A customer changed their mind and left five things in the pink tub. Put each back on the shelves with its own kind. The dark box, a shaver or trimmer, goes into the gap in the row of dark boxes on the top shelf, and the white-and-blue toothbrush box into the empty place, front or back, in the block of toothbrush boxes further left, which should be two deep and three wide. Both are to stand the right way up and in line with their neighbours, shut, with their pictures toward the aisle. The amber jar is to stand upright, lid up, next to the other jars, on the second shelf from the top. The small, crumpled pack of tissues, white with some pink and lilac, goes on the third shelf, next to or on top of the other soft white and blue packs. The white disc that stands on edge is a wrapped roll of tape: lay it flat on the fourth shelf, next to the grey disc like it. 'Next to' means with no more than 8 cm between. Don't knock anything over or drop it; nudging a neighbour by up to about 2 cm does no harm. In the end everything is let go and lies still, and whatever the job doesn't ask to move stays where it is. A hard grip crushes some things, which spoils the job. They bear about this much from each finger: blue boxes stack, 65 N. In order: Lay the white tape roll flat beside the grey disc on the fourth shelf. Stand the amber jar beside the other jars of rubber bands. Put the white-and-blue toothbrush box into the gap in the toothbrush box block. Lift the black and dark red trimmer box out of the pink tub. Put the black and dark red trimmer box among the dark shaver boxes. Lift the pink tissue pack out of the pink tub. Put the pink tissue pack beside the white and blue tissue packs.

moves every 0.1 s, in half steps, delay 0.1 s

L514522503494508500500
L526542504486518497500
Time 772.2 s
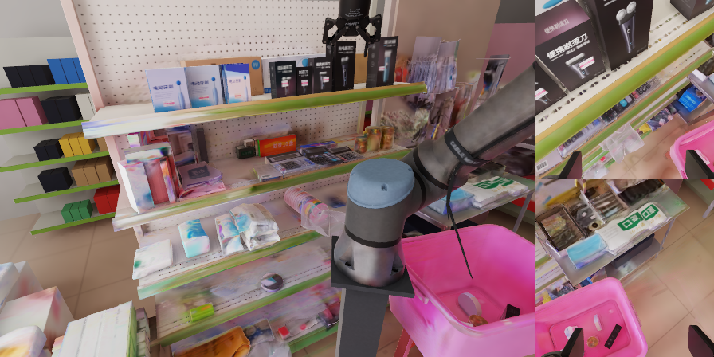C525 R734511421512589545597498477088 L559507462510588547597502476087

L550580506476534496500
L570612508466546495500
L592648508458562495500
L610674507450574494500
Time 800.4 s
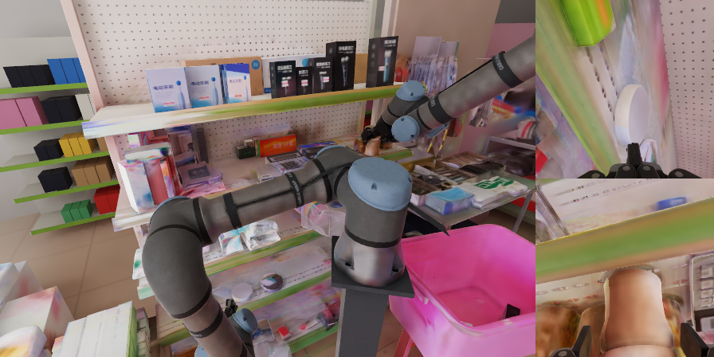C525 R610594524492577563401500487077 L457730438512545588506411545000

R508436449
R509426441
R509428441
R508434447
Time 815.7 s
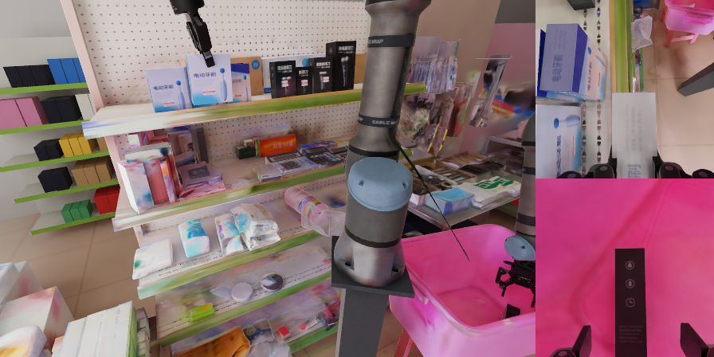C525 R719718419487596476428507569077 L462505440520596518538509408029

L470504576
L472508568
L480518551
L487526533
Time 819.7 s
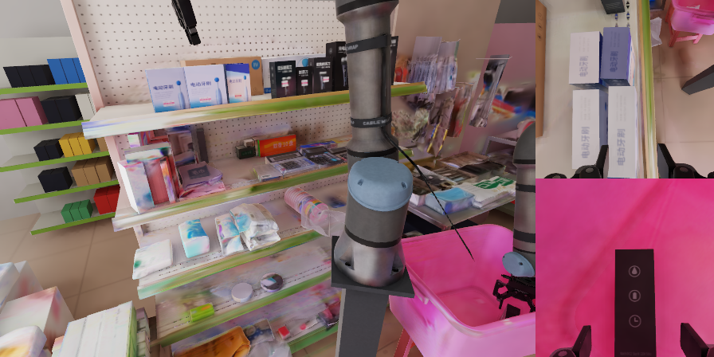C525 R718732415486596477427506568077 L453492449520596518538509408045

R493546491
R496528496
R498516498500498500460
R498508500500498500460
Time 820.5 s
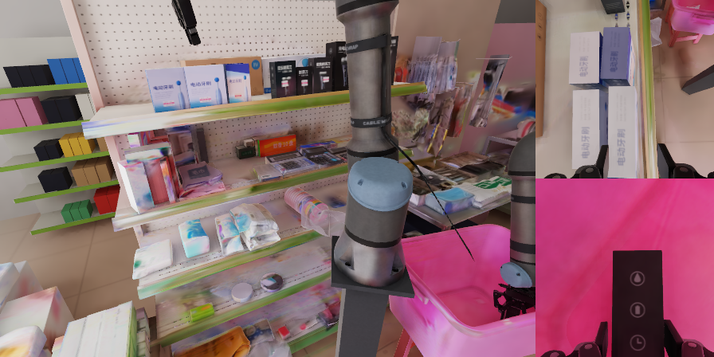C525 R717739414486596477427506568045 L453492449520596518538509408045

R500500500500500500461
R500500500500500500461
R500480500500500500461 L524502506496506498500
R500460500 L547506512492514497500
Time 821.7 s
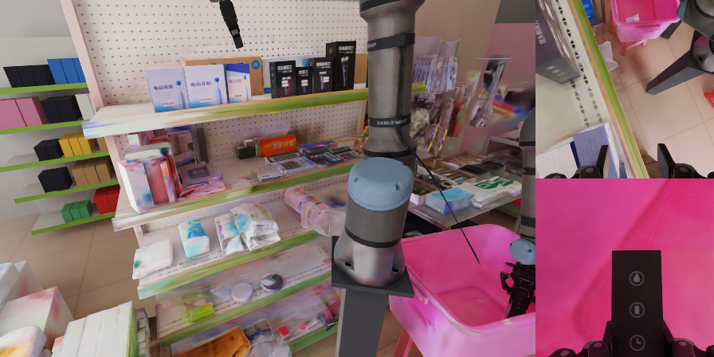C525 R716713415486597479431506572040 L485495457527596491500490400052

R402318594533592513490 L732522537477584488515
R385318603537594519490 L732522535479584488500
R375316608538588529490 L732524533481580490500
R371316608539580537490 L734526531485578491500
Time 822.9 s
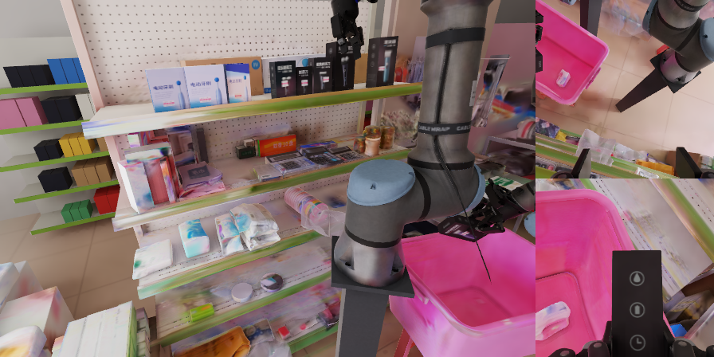C525 R674648450454578542523465591040 L568507471507590456426476437074

R374294574522538576490 L719588550510508523500
R376292572521536580490 L716594552514502525500
R378288566519530584490 L705592549518498524500
R380286562517528586490 L693590546520496524500
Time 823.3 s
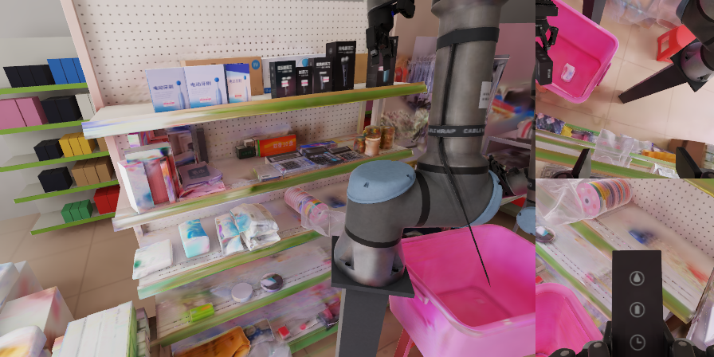C525 R658625460442557558549467581040 L594517477497592460426471439074

R383282557515524590490 L667578540520496520500
R385280553512520593490 L646568534521496518500
R388280547508514595490 L620556528519496514500
R392282543506510597490 L600548524517498511500
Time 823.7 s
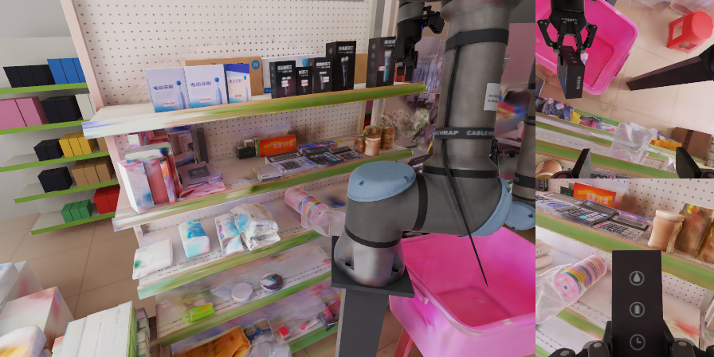C525 R644600467433530568566483573040 L615526482490594468430470436074

R405298534505506591490 L569534518511498509500
R415314529503502585490 L545522512507498507500
R432346520502500572490 L523512508
R445372515501498560490 L512506505
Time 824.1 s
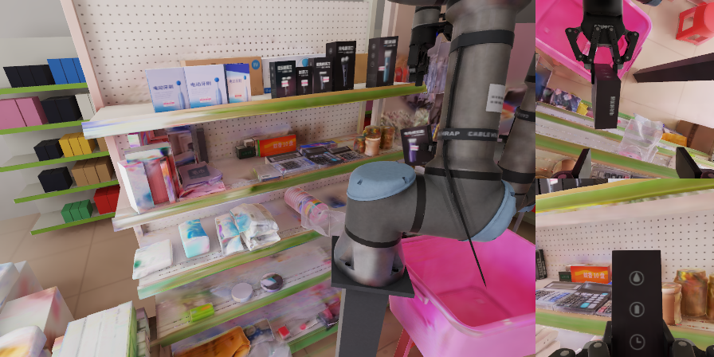C525 R631574473429499571570511570040 L625531484486595473432471433074

R457396511500496550490 L506504504
R465412507501496542490 L502502502
R476436504500496530490 L502502502
R486456503500498520490
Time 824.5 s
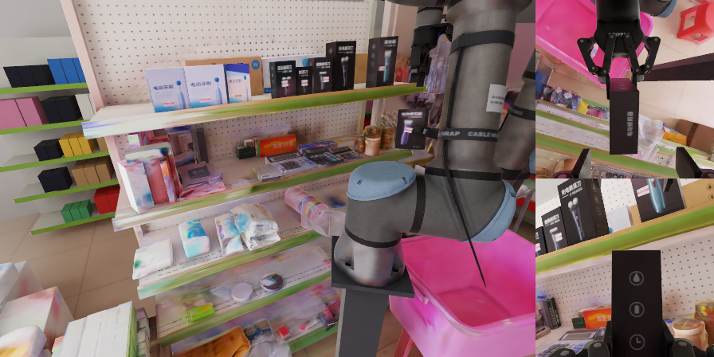C525 R626563474430487570566523571040 L626531485486595473432471433074

R492474501501498510490
R498484500
R500490500
R500492500
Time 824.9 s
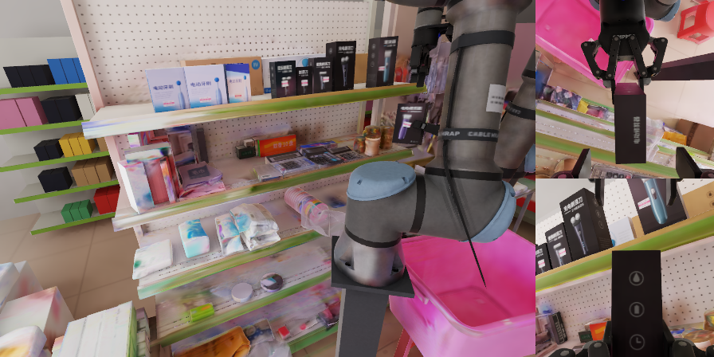C525 R625560474430483569564527572040 L626532485486595473432471433074

R500494498
R502496500
hold
hold
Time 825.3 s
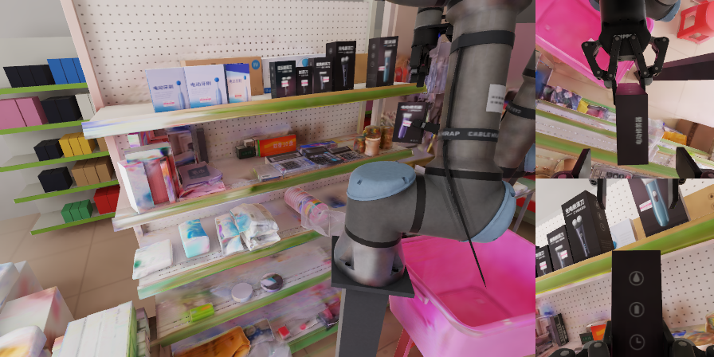C525 R624559474430482569564527572040 L626532485486595473432471433074

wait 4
L495522492
L491544485502498500500
L488574477
L484594473
L484600471
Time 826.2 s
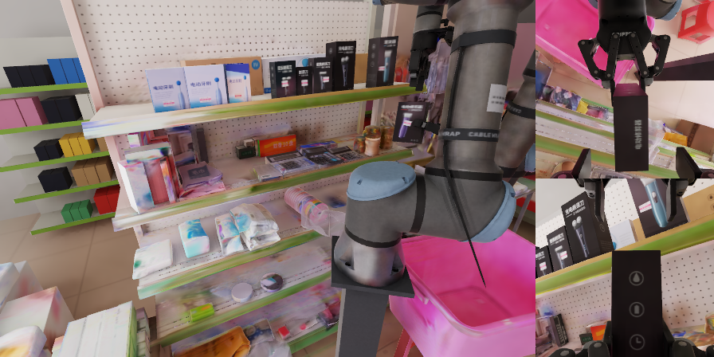C525 R625559474430482569564527572040 L625537483486595474432471432074

L484598473
L486582477
L490568481
L491546487
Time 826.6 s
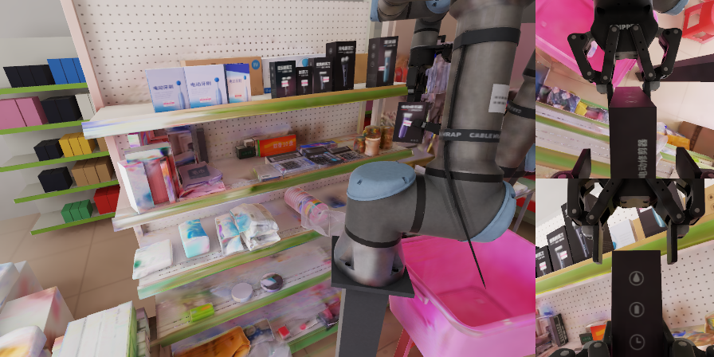C525 R625559474430482569564527572040 L623547480486595474432471432074

L495530492
L496516496502500500460
L498508498502500500460
L498504500502500500460
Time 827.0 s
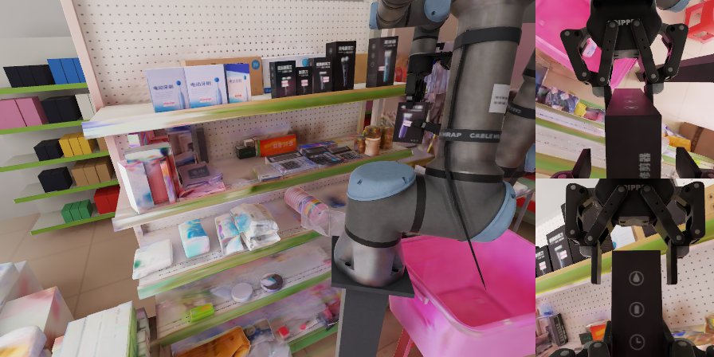C525 R625559474430482569564527572040 L623552479486596474432472432074

hold
L500502500500500502460
L500500500500500502460
L500500498500498502460
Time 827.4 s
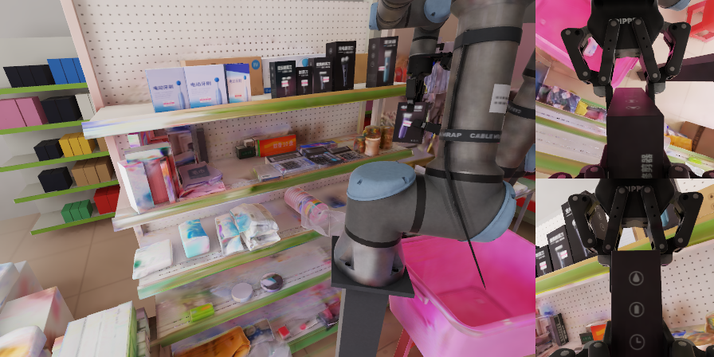C525 R625559474430482569564527572039 L623552479486596475432472432040

L500500498500500500460
L500500498500500500460
hold
R502498500500502500536
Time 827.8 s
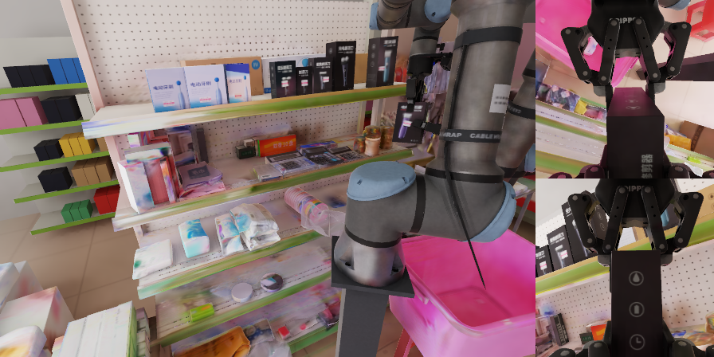C525 R625559474430482569564527572039 L622552479486596475433472431040

R502498500500502500536
R502498500500502500536
R502498500500500500536
R513502487500500500535
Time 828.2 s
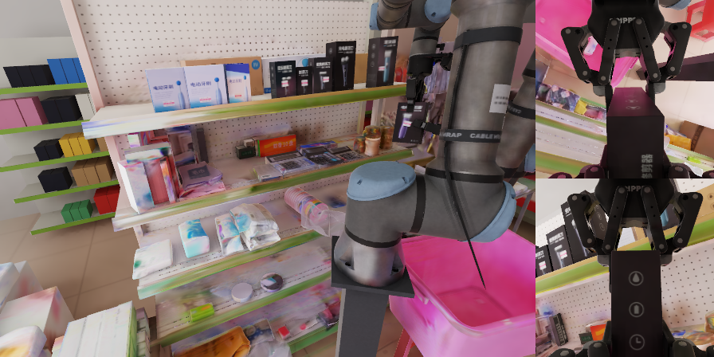C525 R625559474431482570565527571058 L622552479485596475433472431040

R524504474500500500517
R544510453
R561514439
R570518430
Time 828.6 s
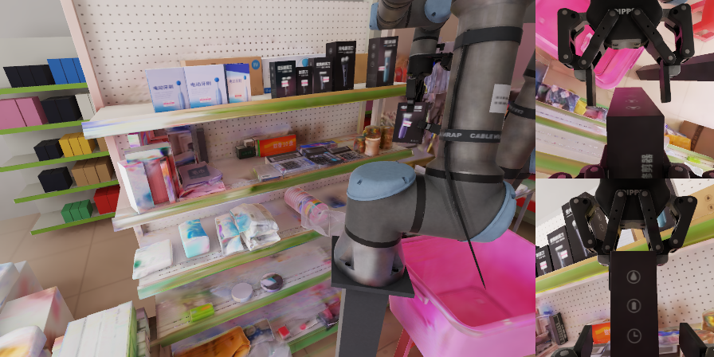C525 R627560472431482570565527571075 L622552479485596475433472432040

R577520424
R559544441501500486500 L494482503502488500490
R539564459502502472500 L485464507504478502490
R520604478506502448500 L473434512508458505490
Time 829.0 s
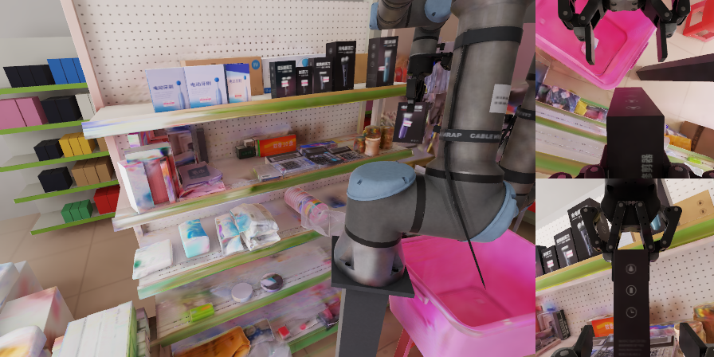C525 R636562464430483570565526571075 L622552479486596475433472431040

R509638491508504428500 L462406517512444505490
R502680494512500405510 L448366524518420505490
R502712494515494389510 L436334527524402506490
R503734490518484377510 L425310532528386504490
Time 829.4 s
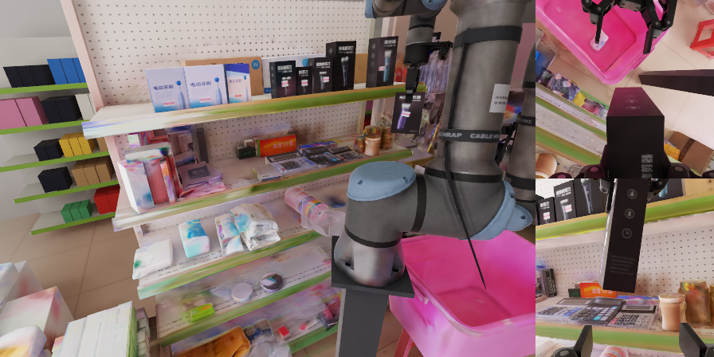C525 R637577462429499571570505571075 L619541480489597476450474417040

R507746487521476371510 L417296535530378504490
R510752481521464369500 L414310543532382503490
R514754475521456369500 L414328549530390500490
R517756469521444371500 L421366556528412500490
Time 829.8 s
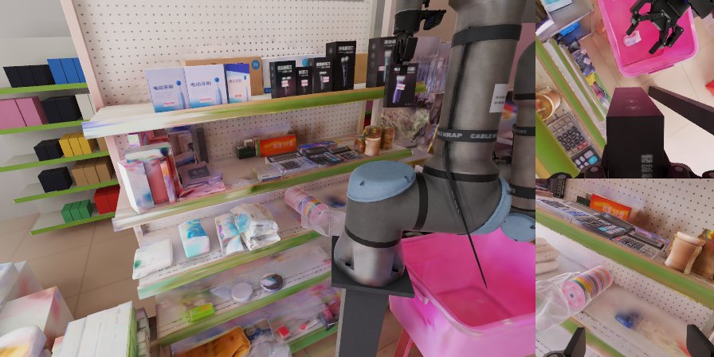C525 R638609461433535566553460575085 L608516486498599487501487401040

R521756466520436375500 L429400558524430500490
R523754462518424379500 L439436559520452500490
R528752458516416381500 L447460558518466501490
R532750452511406387500 L462476545514480501490
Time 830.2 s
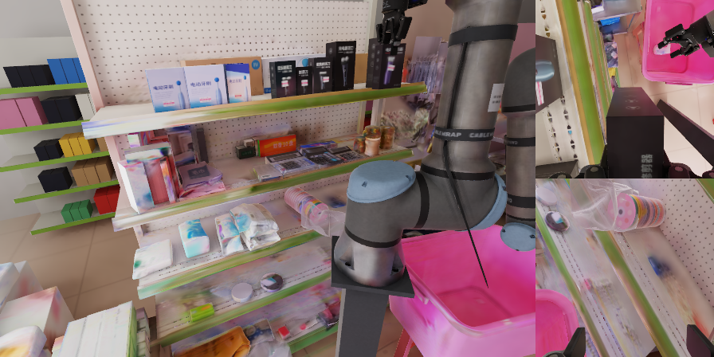C525 R640636458442560555511439579085 L601506492500600495526495404040

R534750449509398388500 L475488532510488501490
R539748445503388394500 L484494519506494500490
R541746441498382400500 L491496511
R545744438492372405500 L496498506
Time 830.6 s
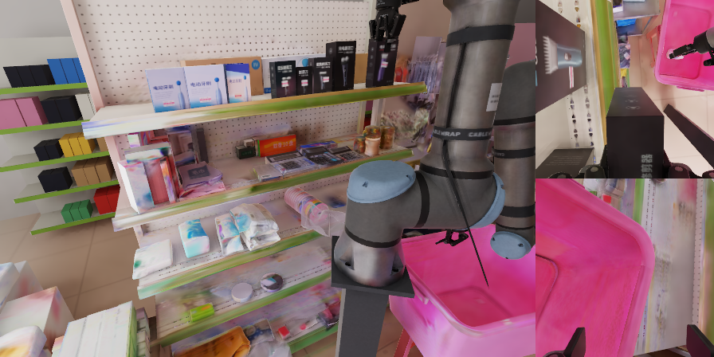C525 R644666452457583537452445568085 L598504496500600499532499405040

R548742434485364410500 L498498504
R548730432479360420500
R548718432472360429500
R543690435469372443500
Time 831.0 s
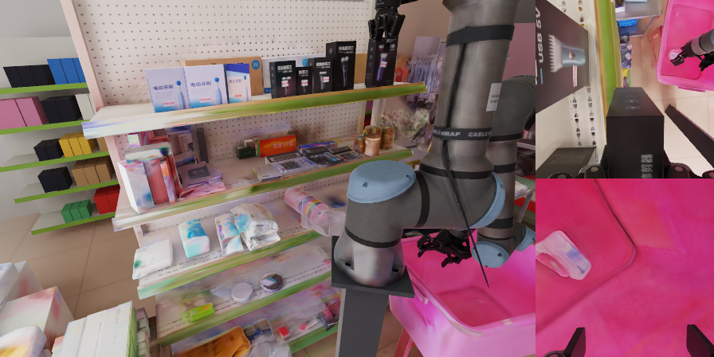C525 R649694445479597515408475530085 L597503496500600500533500406040

R541664441468384455500
R534632449469402465500
R530610456470418473500
R521576470477444482500
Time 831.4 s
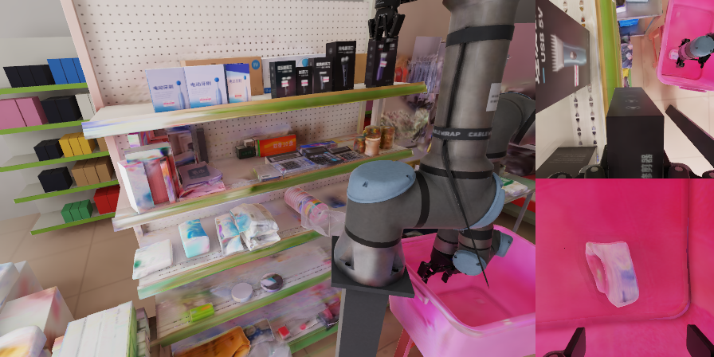C525 R654715438497600496401497483085 L597503496500600500533500406040

R512548479485464491500
R507526487490480495500
R503514492496490498500
R500508494
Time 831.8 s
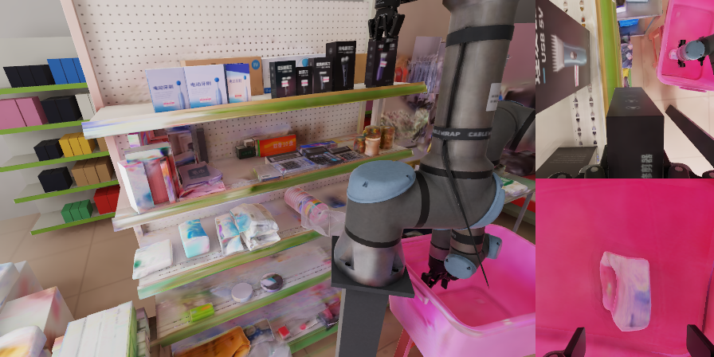C525 R656722436504599489406500465085 L597503497500600500533500406040

R500506496
R500504498
hold
hold
